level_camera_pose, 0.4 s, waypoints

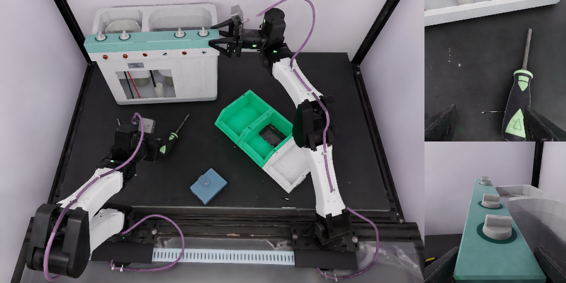R -1 643 716, -100 -3 8, 8 1 100, 57. L -214 865 472, 19 65 74, 97 -1 -25, 55. Camera 955, -1 88 47, 100 1 0
R500661429400497508508501600057 L447716368519565574597499475055

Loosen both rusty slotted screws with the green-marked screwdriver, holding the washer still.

R500661429400497509509502600051 L454717366532572561589500454055
